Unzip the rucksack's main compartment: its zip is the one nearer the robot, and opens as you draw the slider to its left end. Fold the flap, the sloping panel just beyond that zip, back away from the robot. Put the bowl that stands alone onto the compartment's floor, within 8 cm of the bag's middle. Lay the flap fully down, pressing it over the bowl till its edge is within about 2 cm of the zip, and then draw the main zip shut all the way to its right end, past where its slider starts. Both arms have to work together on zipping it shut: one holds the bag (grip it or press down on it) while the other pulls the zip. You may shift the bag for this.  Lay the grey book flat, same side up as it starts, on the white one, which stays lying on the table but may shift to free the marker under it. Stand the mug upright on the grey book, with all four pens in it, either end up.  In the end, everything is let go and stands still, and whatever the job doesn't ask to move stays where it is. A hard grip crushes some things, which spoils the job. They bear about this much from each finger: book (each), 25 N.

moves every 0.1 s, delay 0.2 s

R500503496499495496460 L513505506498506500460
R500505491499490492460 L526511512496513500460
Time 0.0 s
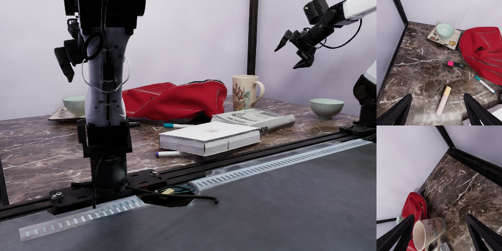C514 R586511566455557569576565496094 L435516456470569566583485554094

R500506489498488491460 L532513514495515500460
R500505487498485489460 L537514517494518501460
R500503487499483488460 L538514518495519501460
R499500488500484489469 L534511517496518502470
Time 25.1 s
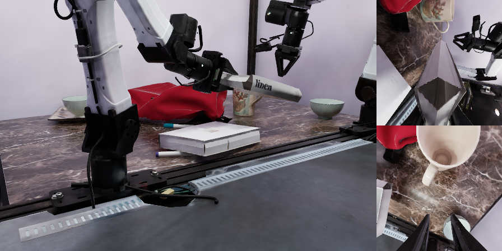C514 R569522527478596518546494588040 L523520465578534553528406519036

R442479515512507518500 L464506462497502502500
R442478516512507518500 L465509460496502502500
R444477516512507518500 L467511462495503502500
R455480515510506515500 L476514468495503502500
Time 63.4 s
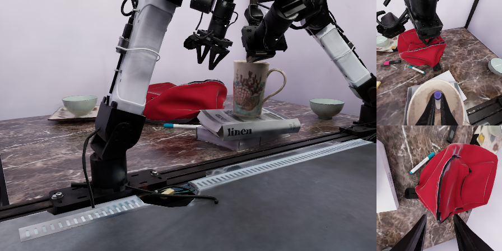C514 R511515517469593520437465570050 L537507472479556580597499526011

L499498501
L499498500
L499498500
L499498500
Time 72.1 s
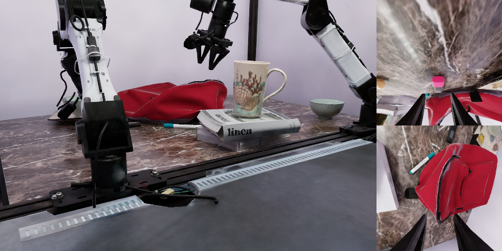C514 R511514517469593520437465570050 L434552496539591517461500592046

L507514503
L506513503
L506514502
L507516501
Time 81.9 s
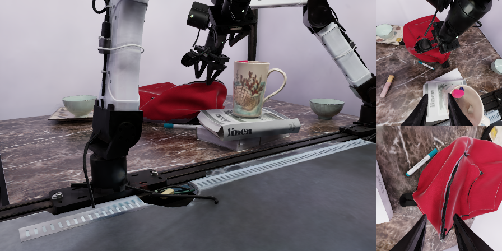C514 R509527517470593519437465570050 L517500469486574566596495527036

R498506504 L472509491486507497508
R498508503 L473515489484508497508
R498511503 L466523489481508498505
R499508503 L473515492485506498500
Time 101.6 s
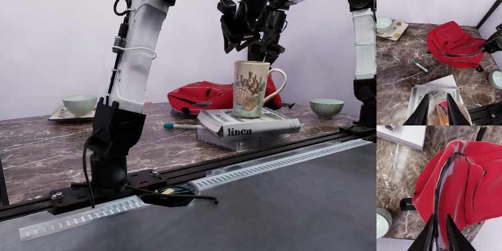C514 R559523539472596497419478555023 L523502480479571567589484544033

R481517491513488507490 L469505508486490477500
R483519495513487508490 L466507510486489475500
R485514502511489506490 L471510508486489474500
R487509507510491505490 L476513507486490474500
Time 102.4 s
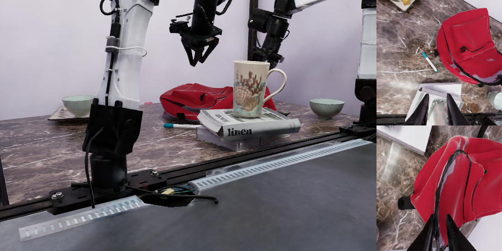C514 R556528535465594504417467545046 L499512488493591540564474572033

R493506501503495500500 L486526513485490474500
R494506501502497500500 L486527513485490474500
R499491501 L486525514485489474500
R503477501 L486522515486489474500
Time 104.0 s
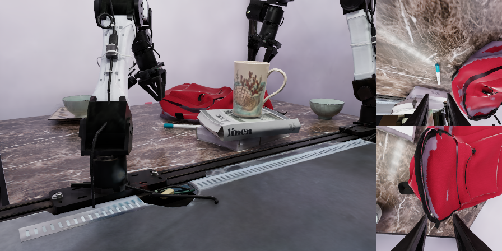C514 R559518551470595499420476555047 L476537499533594505521488597033

R511495501489506497500 L504491502501499495500
R512496501489506497500 L502494501501499497500
R511496498491505498473 L501496500
R510496495492504498473
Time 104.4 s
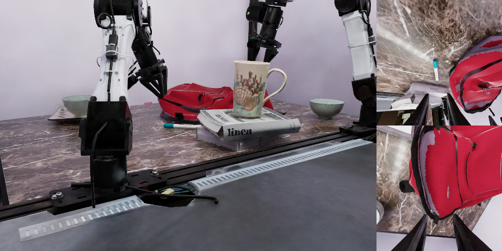C514 R560518553472596497422479559047 L478535500538592506519486597033

R509495492493503499482
R507495493493503499500
R507495494494503500500
R506495494494503500500
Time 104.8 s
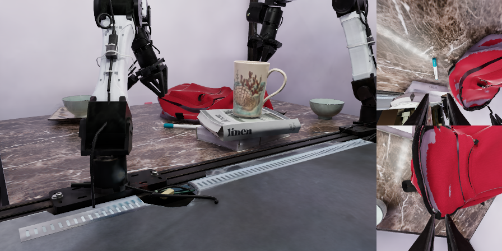C514 R561518553473596495422481560021 L478535500539592506519485597033

R506496495494503500500
R505497496496502499500
R503498497497502499500
R501501497
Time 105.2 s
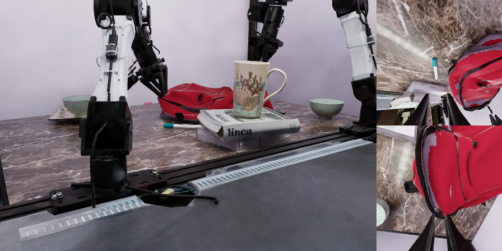C514 R562517553472596492423483561021 L478535500539592506519486597033

R500502499
L499498501
L499498501
L499498501
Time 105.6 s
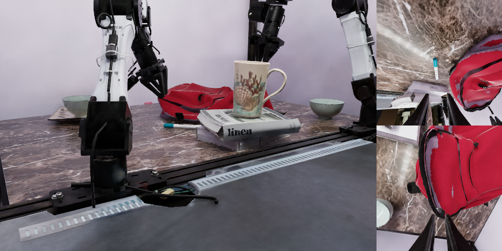C514 R562517552473596490423485562021 L478535500539592506519486597033

hold
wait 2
L501515501497500501500
L503529502493500501500
L503533502492500501500
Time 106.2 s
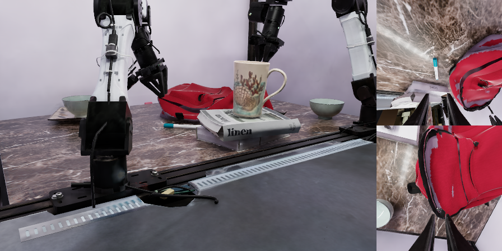C514 R562517552473596490424485563021 L478535500538592506519486597033

L505545502489499501500
L505549502489499502500
L506546503490499502500
L506536504493500501500
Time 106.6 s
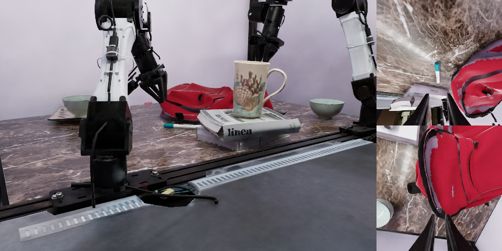C514 R562517552473596490424485563021 L478542499538593500518493598033

L508532504495501501500
L509529503497501500500
L510528502
L510529500497501500500
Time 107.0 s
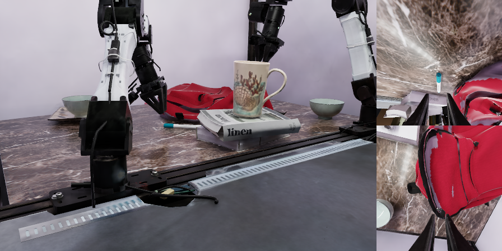C514 R562517552473596490424485563021 L478549501537593498516496599033

L509530498496501500500
L509527497495502500500
L508528497495502500500
L508529496495502500500
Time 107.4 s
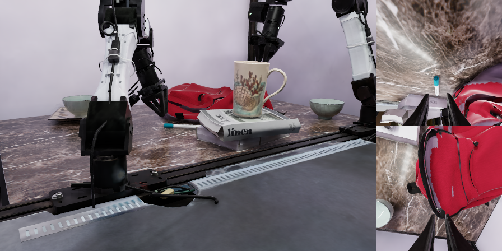C514 R562517552473596490424485563021 L478551501537593499516495599033

L508531496495502500500
L508529495495502500500
L508526495495502500500
L508524495495502500500
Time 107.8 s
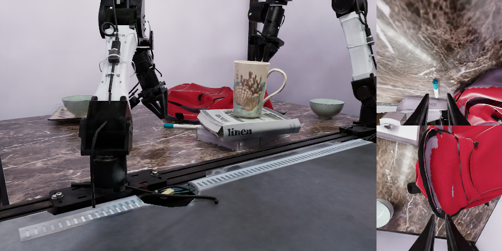C514 R562517552473596490424485563021 L478553502537593499516495599033

L508523495495502500495
L508523494495502500495
L507521494495501500492
L504513496497501500492
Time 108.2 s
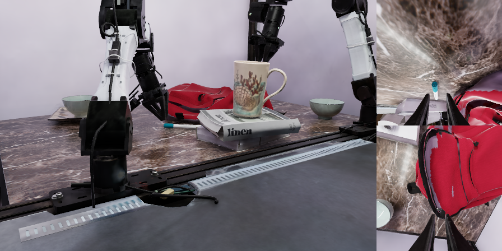C514 R562517552473596490424485563021 L479557501536593496517497598027

L501503500499500500492
L499497502501499500492
L499496502501500500492
L499496502501500500492
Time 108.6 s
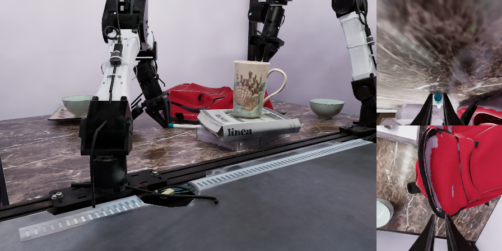C514 R563517552474596490424485563021 L480560500536593494518500598017

L499496501500500500494
L499497501500500500495
L499497501500500500495
L499497501500500500495
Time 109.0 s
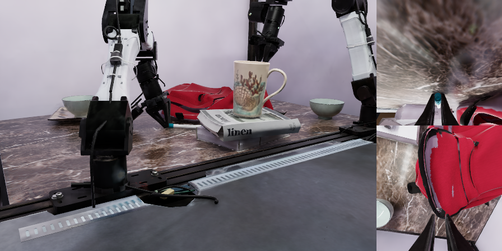C514 R563517552474596490424485563021 L480560500536593494518499598012

L499498500500500500506
hold
L499500498
L499500498
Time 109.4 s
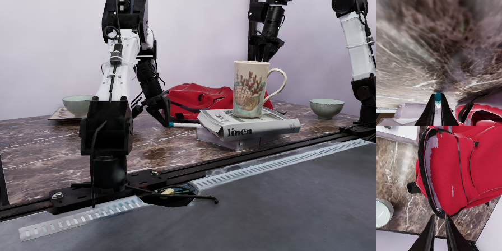C514 R563517552474596490424485563021 L480559501536593495518498598012

hold
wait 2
L496481499505504505500
L493462500510507510500
L497445497516511514500
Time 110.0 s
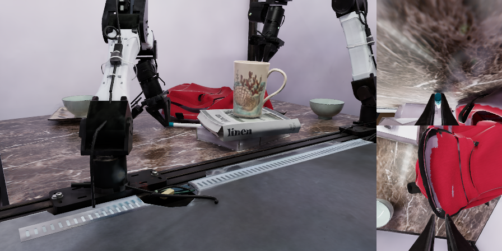C514 R563517552474596490424485563021 L480559500535594494518499598012

L505430495520514516500
L515427491522516516500
L521433489522517517500
L520443487520516518500
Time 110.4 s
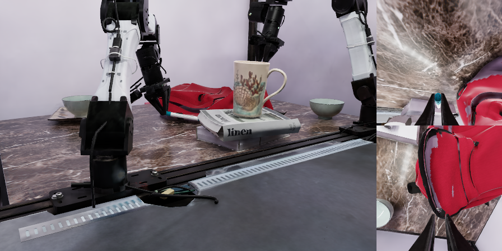C514 R563517552474596490424485563020 L480543500523597506528488595012

L518448489520515518500
L516447490520514519500
L515445490521514519500
L515442490522513519500
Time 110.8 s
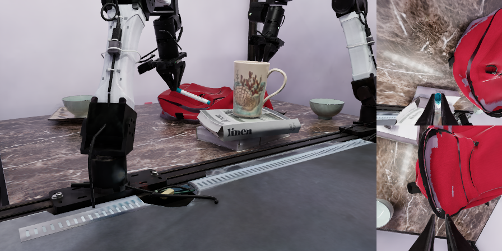C514 R563517552474596490424485563020 L489527495511597519545478586012

L515441490522513519500
L514440491522513519500
L514438492522513519500
L514434494524513519500
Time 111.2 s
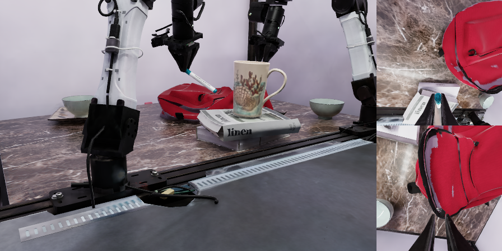C514 R563517552474596490424485563020 L496513490499594535561472574012

L514431493525513518500
L514430492525512518500
L513429492525512518500
L514430492525512518500
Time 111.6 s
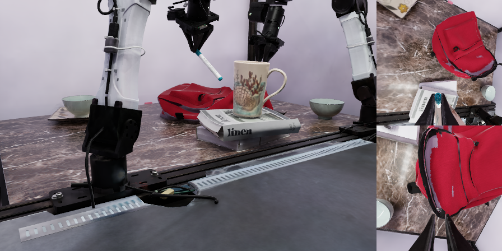C514 R563517552474596490424485563020 L503498486492585552576471559012

L515432490525512519500
L518441486523510517500
L522448483522508515500
L519458485519506512500
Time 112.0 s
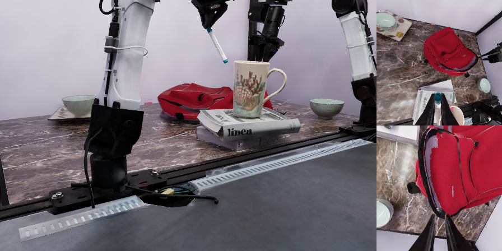C514 R563517552474596490424485563020 L511482483489572569588474541012

L521467484517504510500
L524474484515502508500
L524478484514501506500
L526491486512501506500
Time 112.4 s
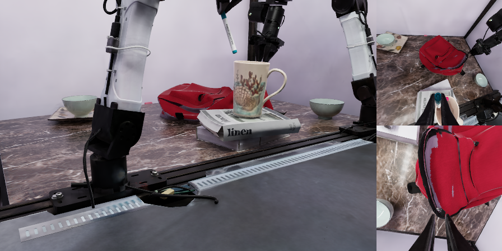C514 R563517552474596490424485563020 L520475476489562577593480530012

L525505490509500507500
L517521497506498507500
L512531503503497506500
L507537508502497505500
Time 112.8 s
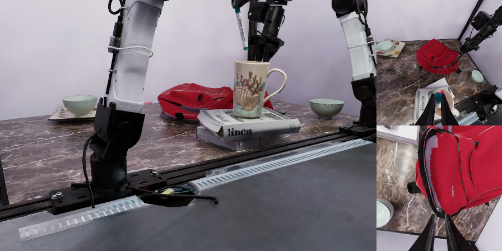C514 R563517552474596490424485563020 L528475470489557581596485524012

L507533510503497502500
L507528510503497500500
L507522510504497499500
L507519509503498498500
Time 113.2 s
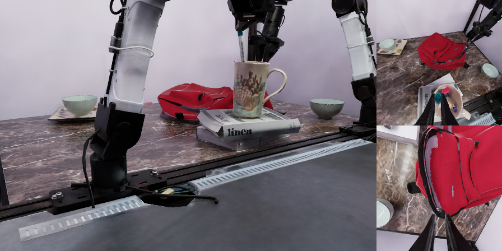C514 R563517552474596490424485563020 L529490470483560578597496525012

L507521508502498499500
L506515508503498499500
L506515508502498499500
L506516508
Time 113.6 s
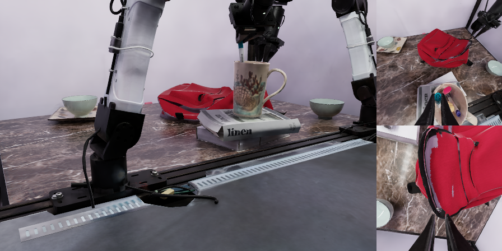C514 R563517552474596490424485563020 L530497470481561577597498525012

L506518508501498499500
L505514507
L505512507
L504511507502499498500
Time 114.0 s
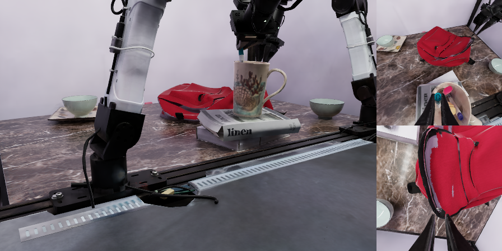C514 R563517552474596490424485563020 L530500471480562576597500525012

L504512507501499499500
L505512507
L505512507
L504512507501499499500
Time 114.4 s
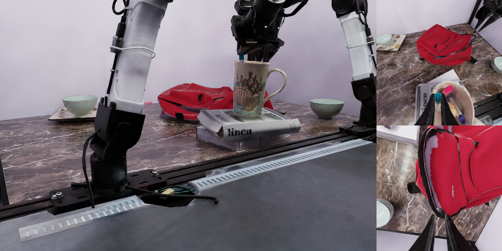C514 R563517552474596490424485563020 L531503471480562576597501525012

L503510507
L504507507
L503505506502498498500
L503504506502499498500
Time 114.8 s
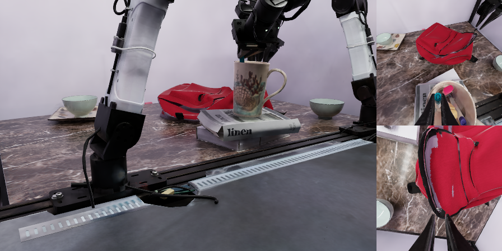C514 R563517552474596490424485563020 L531505471479563575597501525012

L503504506
L503504506
L502503505
L502502504
L501501503
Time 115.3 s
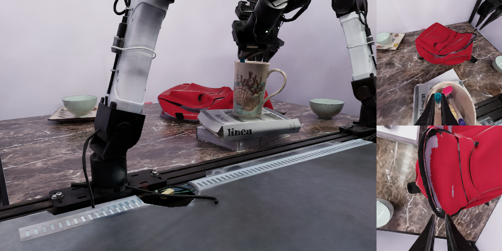C514 R563517552474596490424485563020 L531506472480562576597500526012

hold
hold
hold
hold
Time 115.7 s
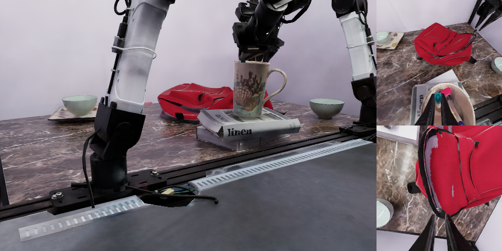C514 R563517552474596490424485563020 L532506472480562576597499526012

hold
L499499500500500501514
L499499500500499501510
L499499500500499501507
hold
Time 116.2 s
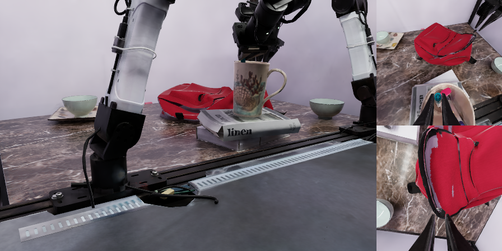C514 R563517552474596490424485563020 L532506472480562576597499526024

L498497499
L498496499
L499495500
L499478498504500496500
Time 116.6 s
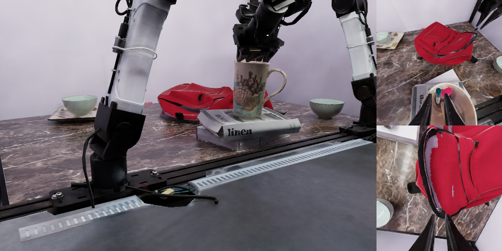C514 R563517552474596490424485563020 L532507472479562575596501526023

L498461497507501492500
L489465508507502488500
L479471520506503486500
L473480531506504484500
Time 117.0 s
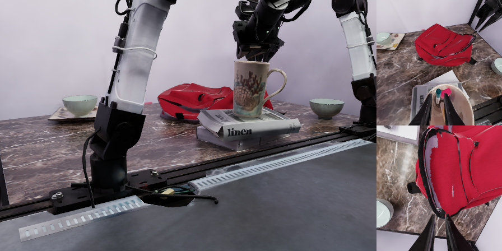C514 R563517552474596490424485563020 L532503473481561577596497526023

L482490527503505486500
L492499528502509485500
L497503529502511484500
L493505532502513482500
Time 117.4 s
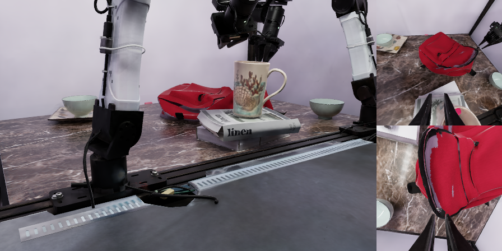C514 R563517552474596490424485563020 L519499482484559579594486530023

L496497526503510484500
L500496525505512481495
L504500525506514480495
L502506523505514480492
